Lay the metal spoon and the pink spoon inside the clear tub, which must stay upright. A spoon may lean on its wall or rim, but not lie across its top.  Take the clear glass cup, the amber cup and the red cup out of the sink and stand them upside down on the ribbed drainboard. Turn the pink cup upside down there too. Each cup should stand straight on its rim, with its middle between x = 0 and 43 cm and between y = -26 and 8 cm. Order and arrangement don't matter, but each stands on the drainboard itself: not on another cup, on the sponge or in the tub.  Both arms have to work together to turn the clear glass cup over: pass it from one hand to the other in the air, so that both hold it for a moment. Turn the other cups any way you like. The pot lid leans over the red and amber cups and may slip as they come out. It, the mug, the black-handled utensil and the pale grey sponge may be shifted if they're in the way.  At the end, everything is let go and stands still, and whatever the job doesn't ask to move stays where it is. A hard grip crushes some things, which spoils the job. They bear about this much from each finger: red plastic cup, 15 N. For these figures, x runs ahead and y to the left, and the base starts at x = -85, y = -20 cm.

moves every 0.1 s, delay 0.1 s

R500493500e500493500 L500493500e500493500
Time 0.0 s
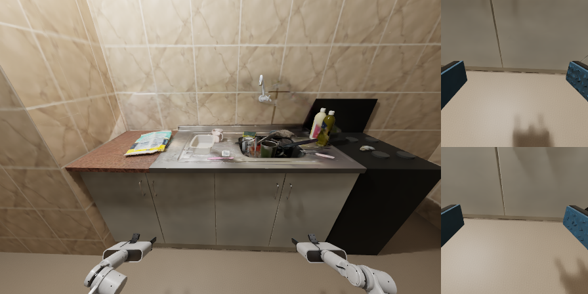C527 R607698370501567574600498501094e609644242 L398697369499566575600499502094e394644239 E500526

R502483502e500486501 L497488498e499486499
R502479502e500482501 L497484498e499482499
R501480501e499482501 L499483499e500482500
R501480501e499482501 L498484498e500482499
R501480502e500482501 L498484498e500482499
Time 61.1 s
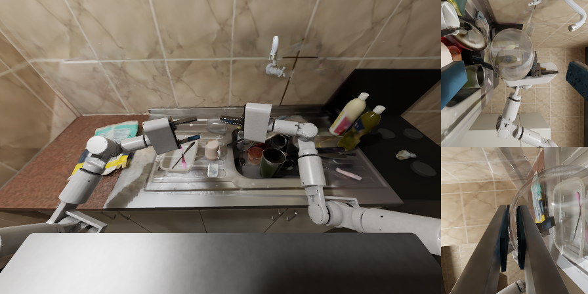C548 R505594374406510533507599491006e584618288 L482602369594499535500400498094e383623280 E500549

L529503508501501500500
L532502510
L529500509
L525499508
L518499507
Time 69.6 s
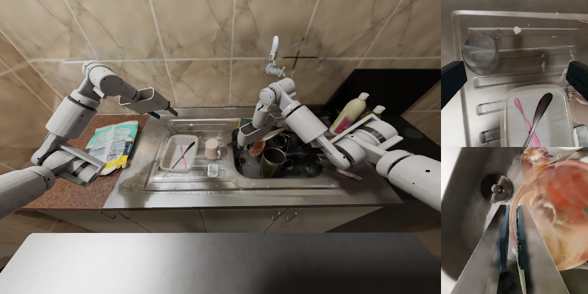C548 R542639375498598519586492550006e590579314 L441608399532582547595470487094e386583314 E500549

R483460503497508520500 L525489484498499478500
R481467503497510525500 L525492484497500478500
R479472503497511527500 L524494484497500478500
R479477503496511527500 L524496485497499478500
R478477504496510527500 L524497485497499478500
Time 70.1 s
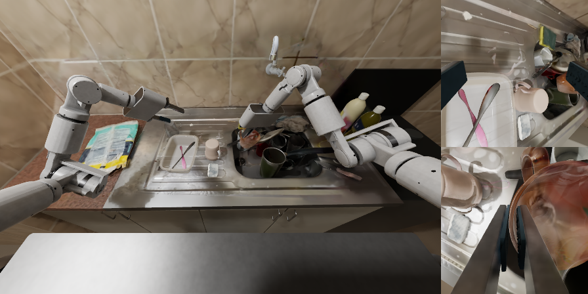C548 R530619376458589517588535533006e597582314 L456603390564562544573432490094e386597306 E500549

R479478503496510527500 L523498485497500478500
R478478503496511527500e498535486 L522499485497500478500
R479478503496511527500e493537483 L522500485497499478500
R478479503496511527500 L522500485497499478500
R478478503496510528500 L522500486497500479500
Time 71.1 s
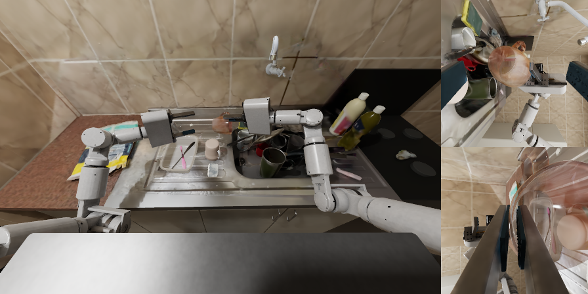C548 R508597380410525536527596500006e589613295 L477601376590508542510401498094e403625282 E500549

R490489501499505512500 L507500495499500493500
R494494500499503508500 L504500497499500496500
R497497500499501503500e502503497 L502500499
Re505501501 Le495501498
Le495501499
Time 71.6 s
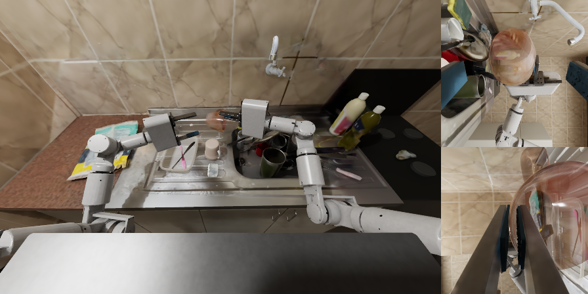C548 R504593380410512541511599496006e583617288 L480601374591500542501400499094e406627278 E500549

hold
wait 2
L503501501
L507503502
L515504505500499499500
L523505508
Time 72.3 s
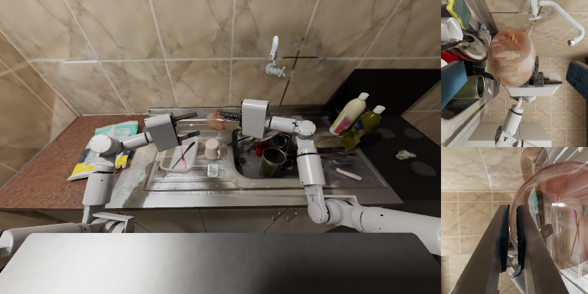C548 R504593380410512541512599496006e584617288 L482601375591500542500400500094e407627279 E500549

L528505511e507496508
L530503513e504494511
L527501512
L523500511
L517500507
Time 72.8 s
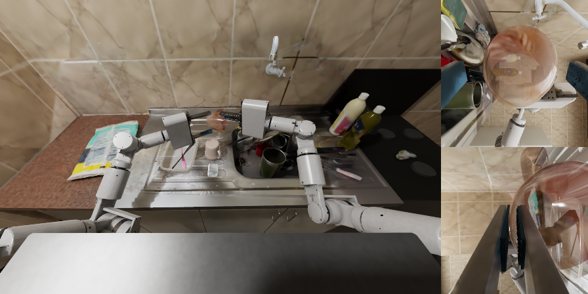C548 R504593380410512541512599496006e584617288 L495604381590500543500400500094e412625282 E500549

L511500505e492497507
L505500502500500500480e488498505
L500501501500500500480
L499500500500500500489
L500500500500500500495
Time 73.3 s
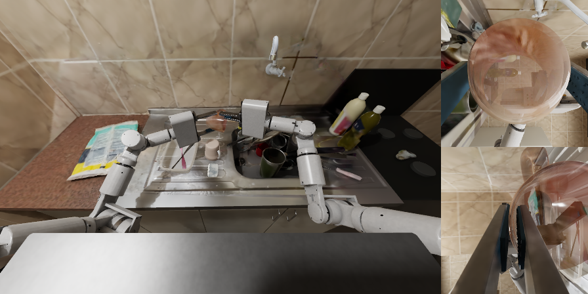C548 R504593380410512541512599496006e584617288 L500603382591499542499400500080e412624285 E500549

L500501500500500500495
L500501500500500500495
L500500500500500500505
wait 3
R500501500500500500518
R500501500500500500518
R500500500500500500510
hold
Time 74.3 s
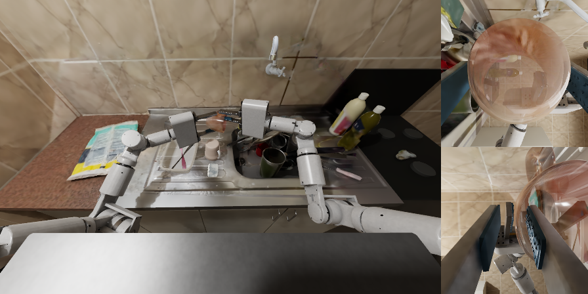C548 R504593380410512541511599496023e584617288 L500604382591500542500400500080e411624285 E500549

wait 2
R505501499
R510501498
R520500495
R528501493 Le489499502
R532506493501500494500 L498501502500500502500e485497506
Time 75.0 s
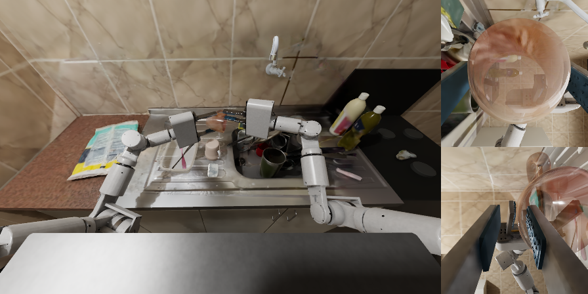C548 R510592379410511541511599497023e587618288 L500604382591500542500400500080e411623285 E500549

R532510494502500489500 L495502505500499505500
R530516498503499481500 L491502510502498512500
R528521500503499476500 L487503514503498517500
R527522502504499473500 L482504521504498524500
R525523503504499471500 L478506524505497528500
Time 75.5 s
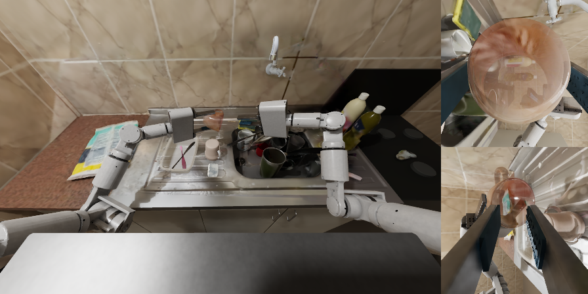C548 R526600377416536541540592500023e601615294 L496605387588517545520402498080e405618292 E500549

R525522503504500471500 L475504527506496530500
R526522503505500471500 L476504527505497531500
R525522503505499471500 L475503527505497531500
R525522503504499471500 L475503527506496530500
R526522503504499471500 L475503527506497530500
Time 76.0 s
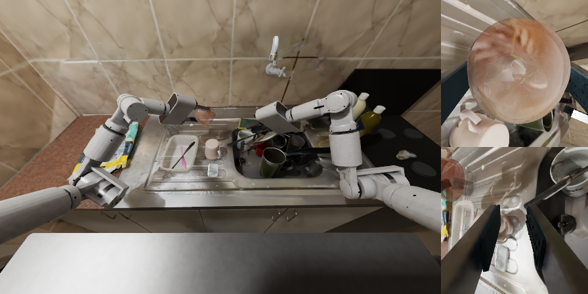C548 R539612378445571544581558507023e609604303 L483608401564556553569428494080e402598308 E500549

R526522502504499471500 L475503527505497530500
R525523503504499471500 L475504527505497530500
R526524504504499471500 L476506527505497531500
R524527504504499473500 L477514525505497528500
R523531504504499474500 L480520523505497525500
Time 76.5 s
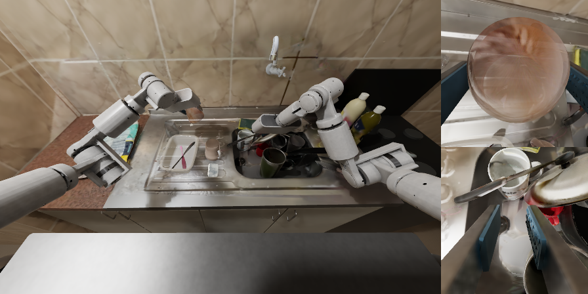C548 R555627380492586550599503512023e608596308 L468613416517576562598481496080e411579318 E500549

R516533505503500481500 L486530516503498518500
R510534506502500488500 L493536510502499511500
R505534507501500495500 L496543505501500505500
R503534507 L498547501
R501525505 L499538501e503523492
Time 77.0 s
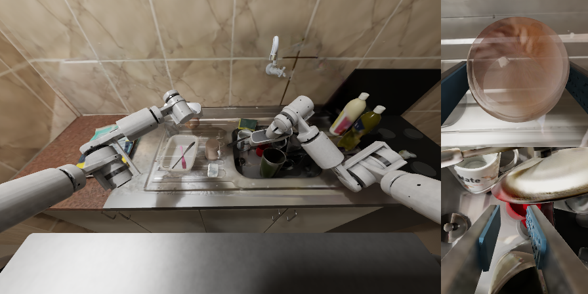C548 R560644383508584553598483512023e606598306 L463633421502577564600500498080e419579317 E500549

R501515502 L499528501e504518493
R501507501 L500518500
L500512501
L499506502
L499502501
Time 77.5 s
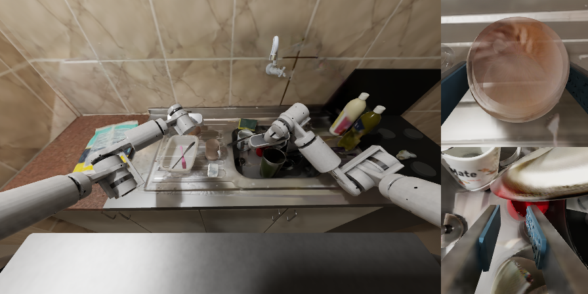C548 R560648384508585553598483512023e606601305 L464642421502577564600500497080e421585315 E500549

hold
hold
hold
hold
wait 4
R500505501500498499500 L500500500500500500515
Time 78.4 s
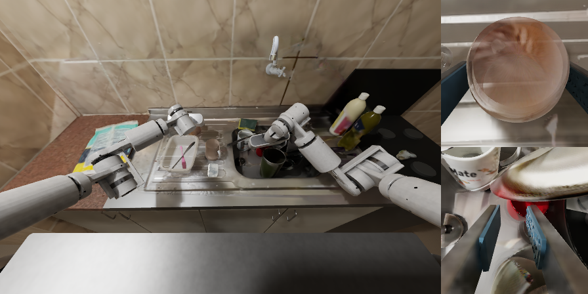C548 R560648384508584553598483512023e606601304 L464642421502577564600500497080e421585315 E500549

R500509503500497498500 L500500500500500500516
R502517507500495497500 L500501500500500500509
R503523510500493496500
R502521511500496498500 L500497497
R501515511 L500493494
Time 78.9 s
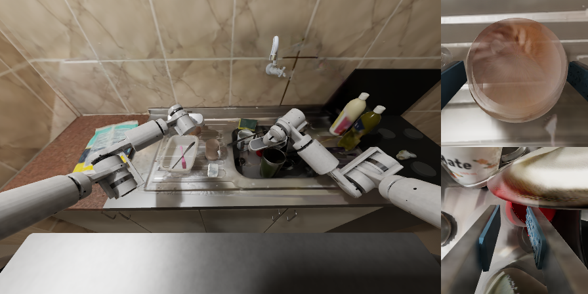C548 R561655387508584554596478520023e606602304 L465642420502576564600500497094e421585315 E500549

R500512509 L499486488
R499511508 L499479482
R498509506 L498470479
R497507504 L498463478
R496508503 L498465485
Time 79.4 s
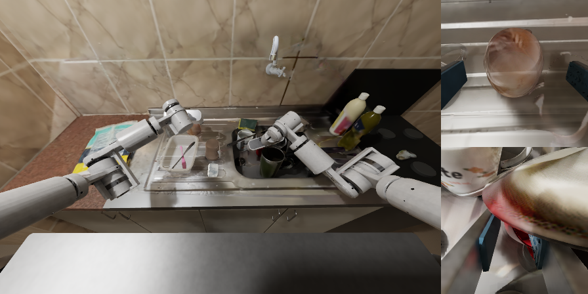C548 R560659393507583555595478521023e604602304 L464630412502576565600500497094e416587314 E500549

R496509502 L499468492
R500500500500500500500 L500500500
R500500500500500500500 L500500500
R500503500 L500496497
R500504499 L500495500
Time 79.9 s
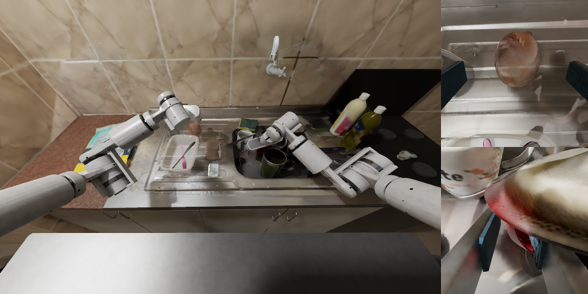C548 R560661394508583555595478520023e603602304 L464622409502576564600500497094e414585315 E500549

hold
hold
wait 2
R500501501
R500502501
R500503501
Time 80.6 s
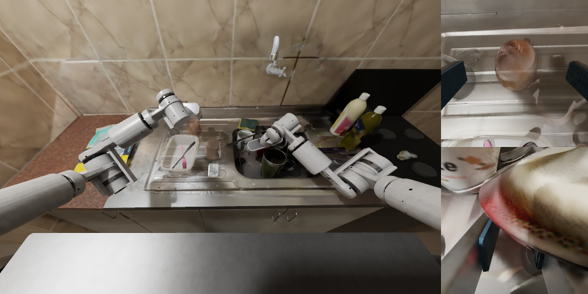C548 R560662393508584554595478520023e603603303 L464620409502576565600500497094e414584316 E500549

R500503501
R500503501
R501503502
R500503501
R500503501
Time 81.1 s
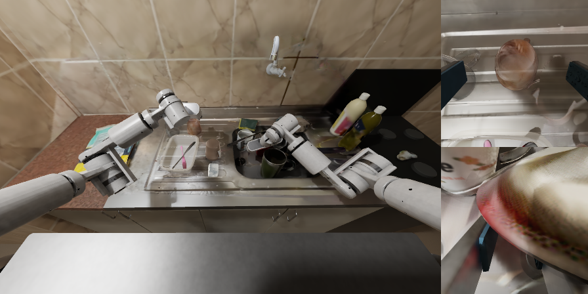C548 R560663394508584554595478520023e602603303 L464620409502576565600500497094e414584316 E500549

R500502501
hold
hold
hold
R500500500500500500490
R500500500500500500490
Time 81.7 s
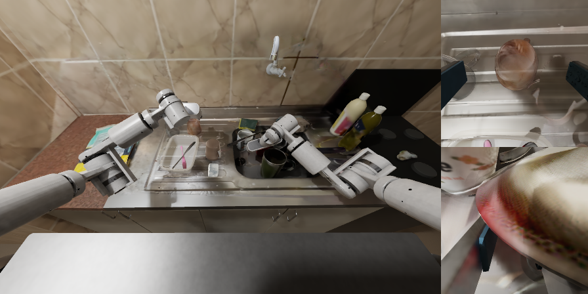C548 R560664394508584554595478520021e602603303 L464620409502576565600500497094e414584316 E500549

R500500500500500500495
hold
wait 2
R500501500500500501495
R500501500499500502495
R500500500499500503500
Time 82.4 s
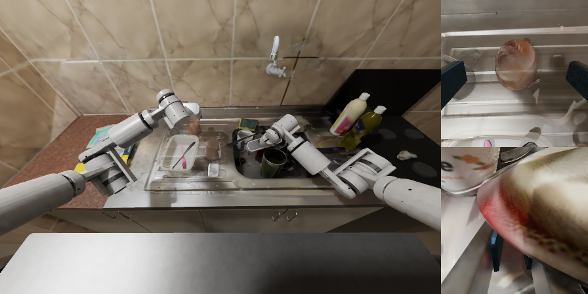C548 R560664394507584554595478520012e602603303 L464620409502576565600500497094e414584316 E500549

R500500500499500503500
hold
hold
hold
hold
